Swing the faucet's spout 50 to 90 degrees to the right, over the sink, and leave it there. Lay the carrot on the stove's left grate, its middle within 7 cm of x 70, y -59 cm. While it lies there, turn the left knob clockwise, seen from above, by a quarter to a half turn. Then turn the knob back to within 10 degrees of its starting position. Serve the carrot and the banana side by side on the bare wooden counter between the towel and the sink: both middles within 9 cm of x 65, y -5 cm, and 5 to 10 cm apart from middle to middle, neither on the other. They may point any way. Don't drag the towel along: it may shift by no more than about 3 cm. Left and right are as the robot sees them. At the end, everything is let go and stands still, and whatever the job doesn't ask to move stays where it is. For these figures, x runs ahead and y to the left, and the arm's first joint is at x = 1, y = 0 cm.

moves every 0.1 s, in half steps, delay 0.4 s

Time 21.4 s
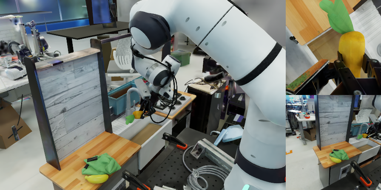C525 R500645498456589511472475593031e516510404

R554450536506534504490
R548462552506534504490
R549468568508538504490
R550470580508540504490
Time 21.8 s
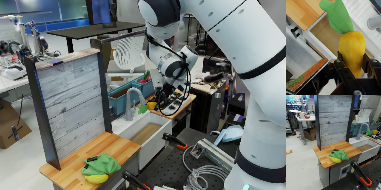C525 R517633499459588521492473596031e521498401

R549480596508544504490
R545488612508546504490
R537496616510544502490
R530512627510542500490
